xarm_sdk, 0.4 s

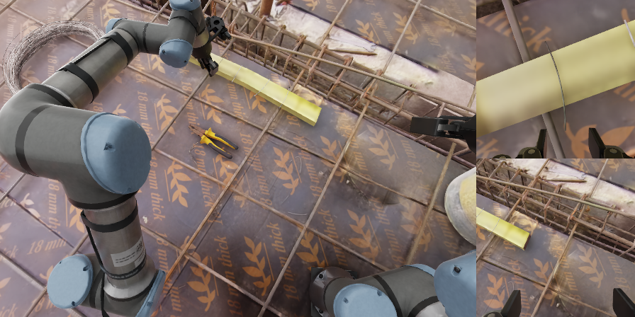R 375 -404 428, 49 0 -87, 1 -100 1, 88. L 716 125 81, 5 -5 -100, -70 -72 0, 44. Camera 141 -62 877, 29 5 -96, 9 -100 -3
right.set_servo_cartesian([375.5, -404.5, 428.4, 179.3, -29.5, 0.8])
right.set_gripper_position(850)
left.set_servo_cartesian([715.7, 125.4, 81.0, 180.0, -4.1, -44.0])
left.set_gripper_position(424)

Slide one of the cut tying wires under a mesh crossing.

left.set_servo_cartesian([720.2, 123.7, 67.0, 179.9, -4.1, -44.3])
left.set_gripper_position(138)
